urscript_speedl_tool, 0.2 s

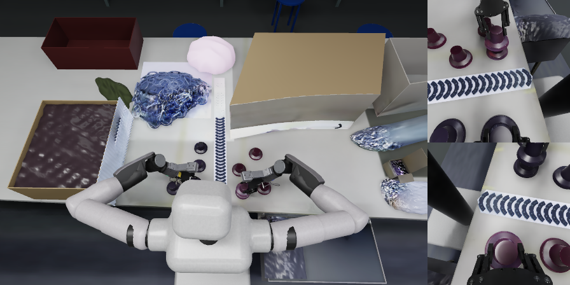R 142 1242 389, -59 80 -11, -18 0 98, 41. L -111 1241 418, 60 80 -7, -12 1 -99, 41. Camera 1326, -1 89 46, 100 1 0

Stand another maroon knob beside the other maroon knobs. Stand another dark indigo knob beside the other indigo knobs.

speedl(in_tool([-0.001, 0.014, -0.036, -0.03, 0.00, 0.02]), a=5) # right
rq_move(157) # right
speedl(in_tool([0.010, -0.011, -0.036, -0.01, 0.00, -0.02]), a=5) # left
rq_move(157) # left
